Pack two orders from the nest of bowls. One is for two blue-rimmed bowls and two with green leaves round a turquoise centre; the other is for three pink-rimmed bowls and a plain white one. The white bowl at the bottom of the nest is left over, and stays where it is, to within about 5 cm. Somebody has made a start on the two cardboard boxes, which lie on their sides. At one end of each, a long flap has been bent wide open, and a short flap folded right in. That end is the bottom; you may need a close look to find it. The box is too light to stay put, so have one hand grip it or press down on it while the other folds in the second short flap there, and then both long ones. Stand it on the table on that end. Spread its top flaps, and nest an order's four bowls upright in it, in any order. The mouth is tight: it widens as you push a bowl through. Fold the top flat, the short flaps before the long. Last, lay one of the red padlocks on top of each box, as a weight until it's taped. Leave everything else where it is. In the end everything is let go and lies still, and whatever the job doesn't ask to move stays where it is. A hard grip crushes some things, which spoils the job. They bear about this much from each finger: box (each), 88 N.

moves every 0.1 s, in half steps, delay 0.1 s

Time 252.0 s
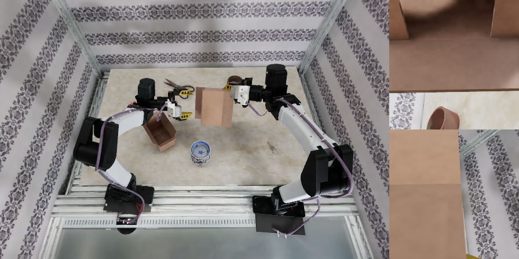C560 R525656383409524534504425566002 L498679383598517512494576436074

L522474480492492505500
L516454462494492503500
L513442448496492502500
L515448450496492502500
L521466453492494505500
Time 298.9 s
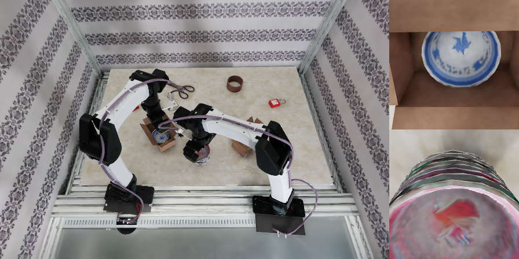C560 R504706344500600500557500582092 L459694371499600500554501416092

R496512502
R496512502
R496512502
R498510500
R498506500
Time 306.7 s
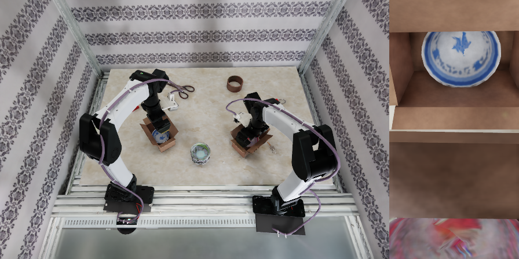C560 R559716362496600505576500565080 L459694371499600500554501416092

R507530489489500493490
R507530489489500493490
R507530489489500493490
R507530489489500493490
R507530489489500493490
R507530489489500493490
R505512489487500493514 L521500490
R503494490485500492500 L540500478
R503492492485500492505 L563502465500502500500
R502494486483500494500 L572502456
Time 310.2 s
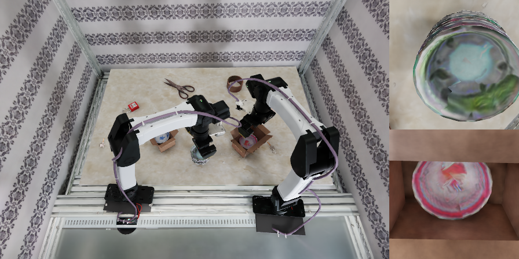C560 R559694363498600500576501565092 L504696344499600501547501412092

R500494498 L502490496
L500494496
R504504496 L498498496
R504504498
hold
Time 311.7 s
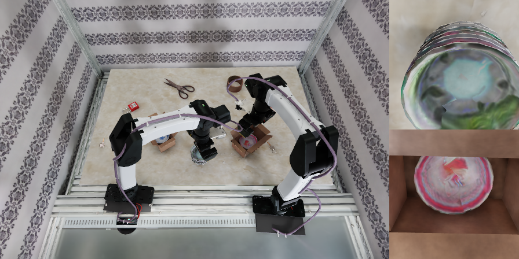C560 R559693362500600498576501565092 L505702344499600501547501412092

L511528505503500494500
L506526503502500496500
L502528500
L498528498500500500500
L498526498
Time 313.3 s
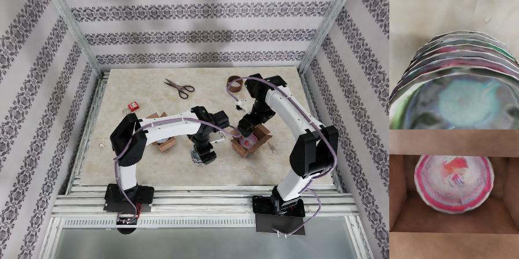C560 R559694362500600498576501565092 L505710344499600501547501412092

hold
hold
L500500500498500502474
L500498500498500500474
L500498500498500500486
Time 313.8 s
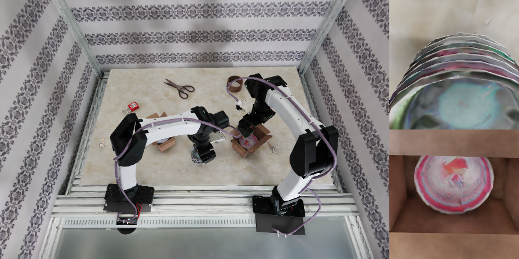C560 R559694362500600498576501565092 L505710344499600501547501412081

L500498500500500502487
L500498500500500500487
L500498500500500500487
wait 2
L489474493497500506490
L477450488493500511490
L466416500495500509490
L453396511498498504490
L434410525500498500490
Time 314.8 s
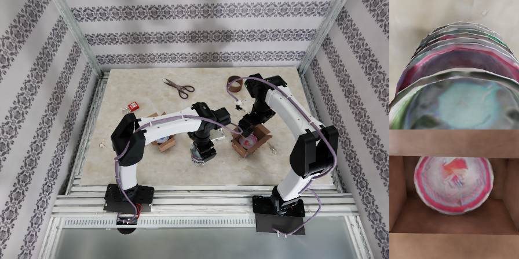C560 R559694362500600498576501565092 L504704344497600500548501412080

L415424537502498496490
L414434539503498494490
L413448537505502493490
L413466533504504496490
L411480532
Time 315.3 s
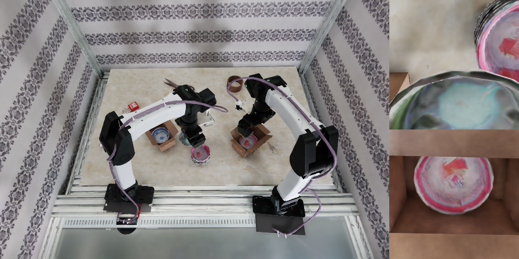C560 R559694362500600498576501565092 L492694354499600500553501415080

L409484534502504498490
L411484534504504498490
L413482533504506498490
L415486537506506495490
L418490541508506495490
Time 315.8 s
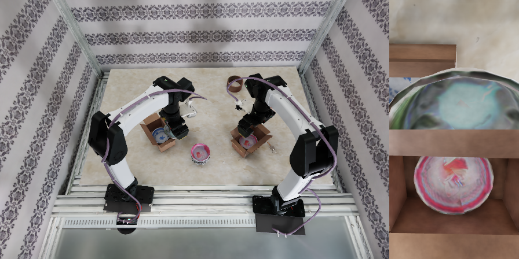C560 R559694362500600498576501565092 L476694363498600499557500418080

L420494543510506495490
L436508543513508495490
L454520537515510492490
L467524530515510494490
L477516529517508494490
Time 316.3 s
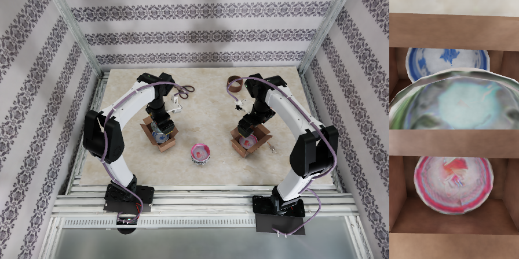C560 R559694362500600498576501565092 L462699370498600497559499419080

L486510522515508494490
L489508511512506495490
L492506505510506497490
L492504501508504497490
L492502501508504497490
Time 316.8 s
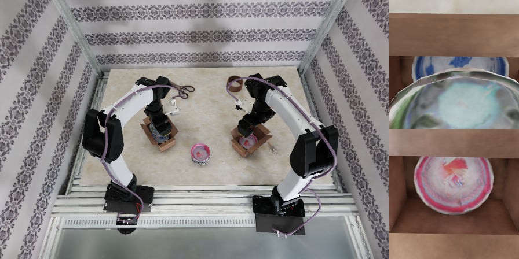C560 R559694362500600498576501565092 L459704371498600498557499418080

L492504499508504497490
L492504499508504497490
L492502499508502497490
L494494503508502497490
L494490505510502497490
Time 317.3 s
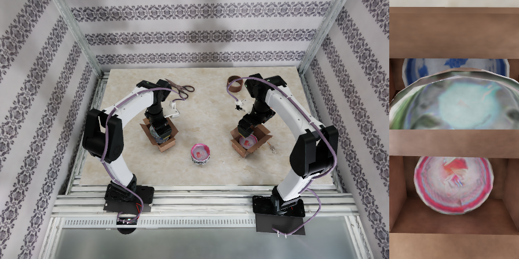C560 R559694362500600498576501565092 L459707370497600496557498418080

L495488507510502497490
L494488505510502497490
L494488505508502497490
L494488505508502497490
L494488505508502497490
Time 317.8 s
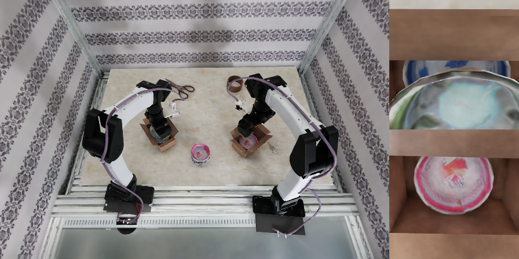C560 R559694362500600498576501565092 L459707370498600497556499417080

L496488502508502497490
L498492502
hold
hold
hold
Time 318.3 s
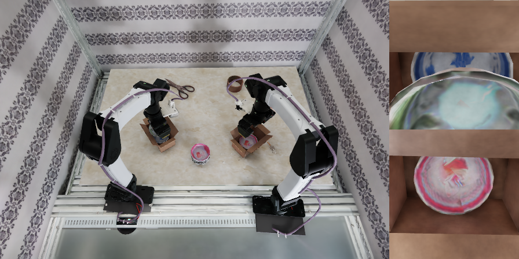C560 R559694362500600498576501565092 L458705370499600501556501417080

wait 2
L500520502502500500490
L503536506504500498490
L500548502
L502544504
L503530506
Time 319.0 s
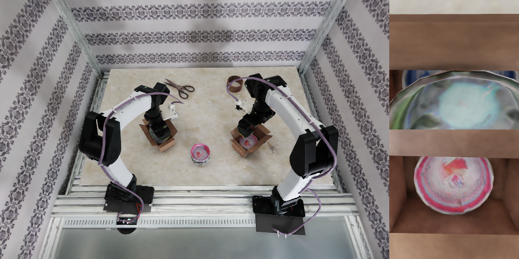C560 R559694362500600498576501565092 L458711370500600501556501417080

L500530502
L498534498
L495538492
L493540489492498505490
L493538487491498507490
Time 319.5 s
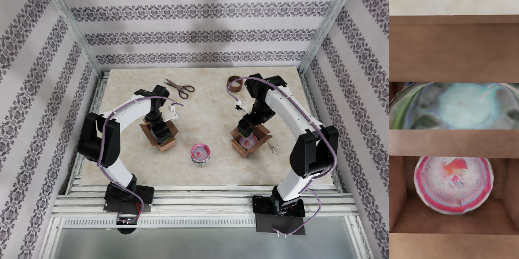C560 R559694362500600498576501565092 L458714370502600505555503417080

L495534488490498505490
L495534488490498505490
L495530487490498505490
L495530487491498507490
L495530487491498507490
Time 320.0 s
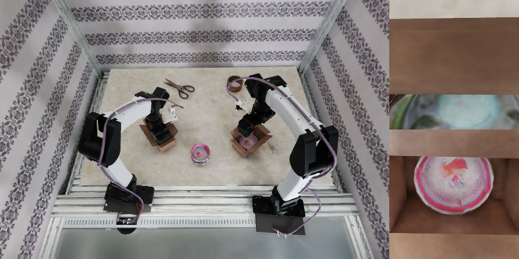C560 R559694362500600498576501565092 L458716370502600505555503417080

L495528487490498505490
L495528487490500505490
L495528487490500505490
L495526487490498505490
L495526487490498505490
L495526487490498505490
R475500493500496500500 L495510490489500507514
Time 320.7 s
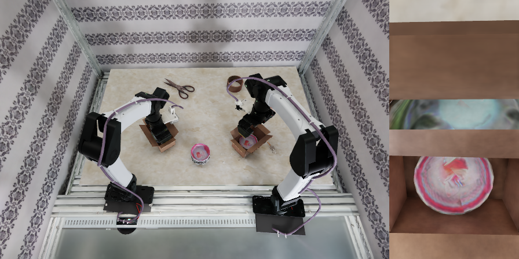C560 R559694362500600498576501565092 L458716370502600505555503417080

R452502485502494500500 L497494492487500507500
R429504475502492500500 L497494492487500507505
R421504472500494500500 L500498486484500504500
R421504474500496500500 L500496486488500503500
R421506474500498500500 L501482488490500503506
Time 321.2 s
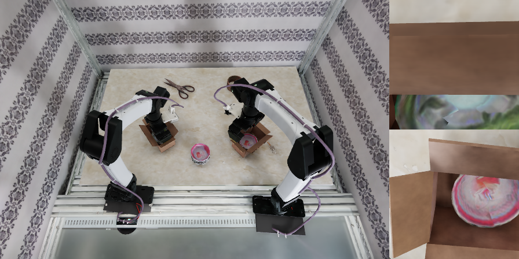C560 R547694358500600498570501572092 L457716370499600503555503417087

R417506477500498500500 L500472486488500503506
R413502481502498502500 L500462484488500503500
R439496494 L500470486490500503500
R439494494504502504500 L500468484490500503500
R433494491504500504500 L498462484490500501500
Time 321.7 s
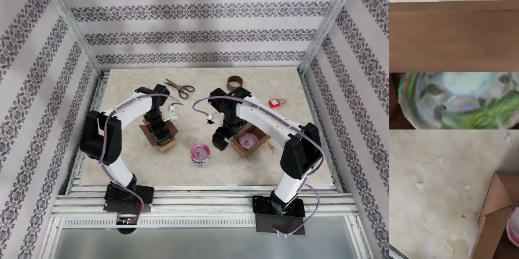C560 R532696351502600497564501577092 L457712369498600500555501417092

R418494485502498502500 L500452486492500501500
R409498478502494502500 L501438488494500501500
R419498480500496502500 L500432486494500501500
R436498483 L500430486494500501500
R448496485500502500500 L499436486494500501500
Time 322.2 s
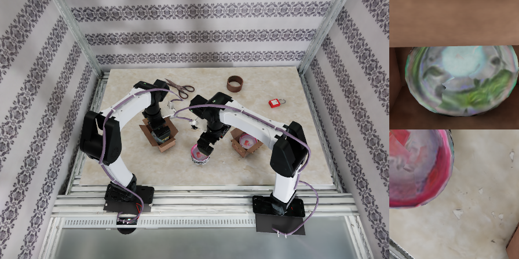C560 R517697346501600498558501581092 L457705369497600498555500417092

R465494490 L498450482494500501500
R471494491500502498500 L500456486
R477496492 L501462492498500498500
R479496494498502498500 L504460498
R483496494 L504466500502500498500
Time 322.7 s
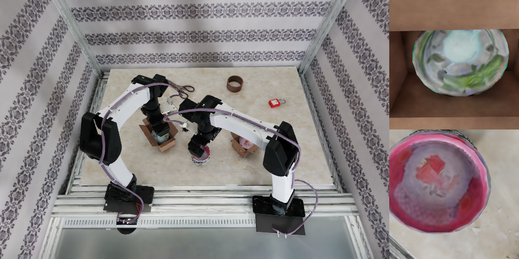C560 R509697344500600499557501582092 L457699369497600498555500417092

R485496494 L504466500
R485496492498502498500 L504468500502500498500
R485496492 L504468500
R487496491 L504472500
R491496495 L504474498
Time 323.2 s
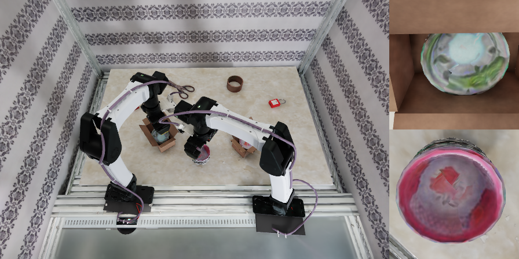C560 R505697343499600500555501583092 L458696371498600500555501417092

R498496496 L504480496
R502496498 L501484494
R502496498 L501484494
R502496498 L501484494
R502496498 L501484494
L501488494
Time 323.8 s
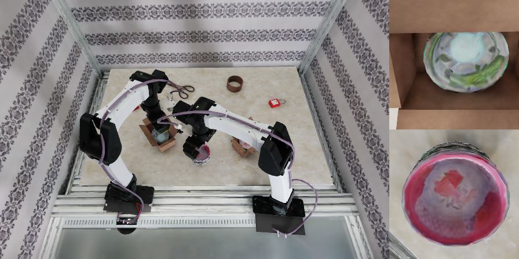C560 R504697343499600500556501583092 L458695371498600500555501417092

L501494494
L502498496
hold
hold
L504502500
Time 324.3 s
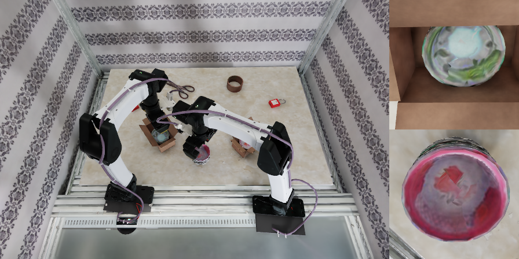C560 R505697343501600499557501582092 L458693370498600499555501417092

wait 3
R489516509502498504500
R480532516505498508500
R478550516505498508500
R481560514505498506500
R485560512
R483552514505498506500
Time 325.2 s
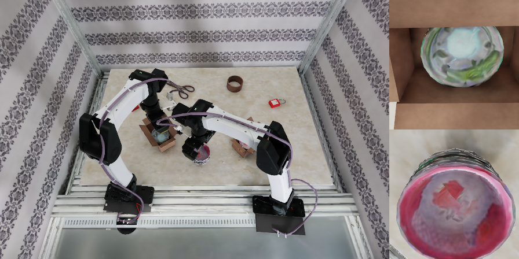C560 R503702344500600499557501582092 L458693370498600499555500417092

R485536512505498506500
R491530507
R496528502500498502500
R502530500
R504528498500498500500
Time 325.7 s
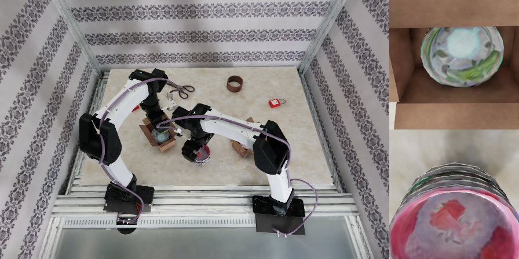C560 R502707345500600500557500582092 L458693370498600499555500417092

R506532497500498498500
R506530497
R502522500
R500518500
R498514502
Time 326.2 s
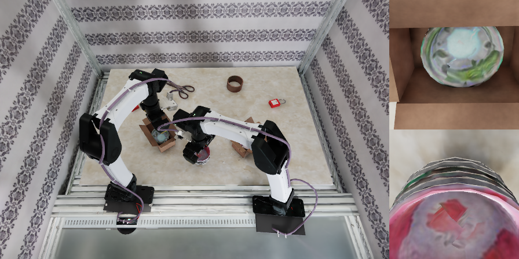C560 R504710344501600499557500582092 L458693370498600499555500417092

R498512502
R498512500
R498510500
R498504502
hold
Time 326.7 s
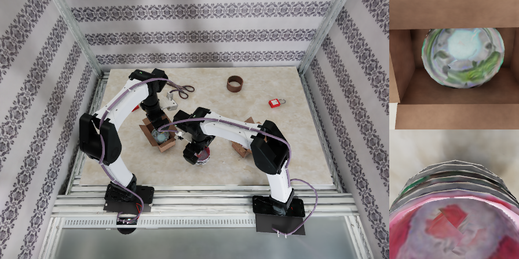C560 R504712344501600499557500582092 L458693370498600499555500417092

hold
hold
hold
hold
R502498500498500498474
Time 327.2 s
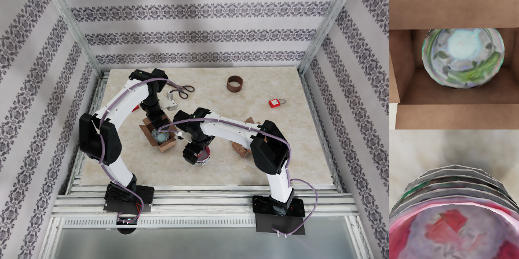C560 R503712344500600499557500582092 L458693370498600499555500417092

R502498500498500500474
R502496500498500500486
R502496500500500498488
R500498500500500498488
R502498500500500498488
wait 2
R511470493495500494490
R521442486493500491490
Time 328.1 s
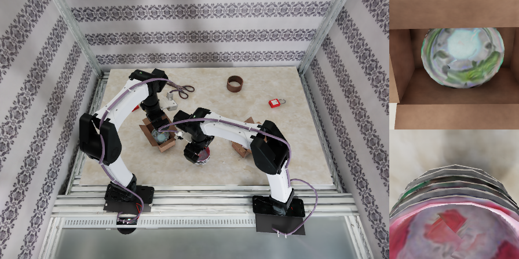C560 R503712344501600499557500582079 L458693370498600499555500417093

R536412496495502494490
R551398507500506498490
R574410516502510502490
R587414527505514508490
R588424529507512509490
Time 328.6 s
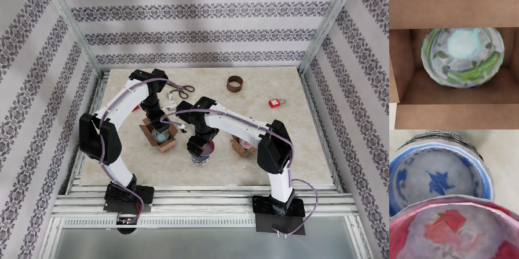C560 R509699346502600498559501581079 L458693370498600499555500417092

R589450525505512506490
R592478518502510502490
R594492518500510500490
R570492513502506500490
R564488517504506502490
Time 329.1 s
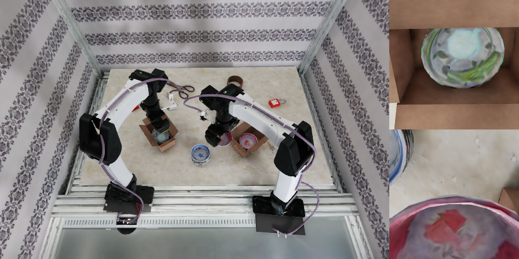C560 R527692353500600499568501574079 L458693370498600499556500417093

R568490517504506502490
R583492519502508502490
R568490519504508502490
R565492521506506503490
R567496523506506503490
